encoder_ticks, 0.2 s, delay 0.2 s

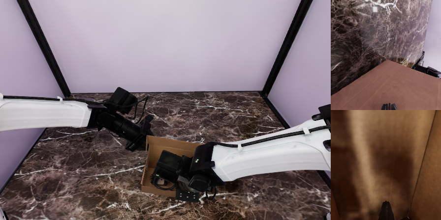R joints 74 111 70 -36 21 -16, 187 -53 20, 40 7 -91, 91 -12 39, 0. L joints -39 106 72 -22 41 -48, 268 34 112, -10 -77 -63, -4 -63 78, 0. Camera -87 1 580, 76 0 -65, 0 -100 -1
2896,3315,2847,1633,2286,1862,0,1599,3256,2865,1796,2515,1507,0

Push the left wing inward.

2892,3328,2847,1628,2268,1863,0,1583,3228,2856,1802,2517,1503,0
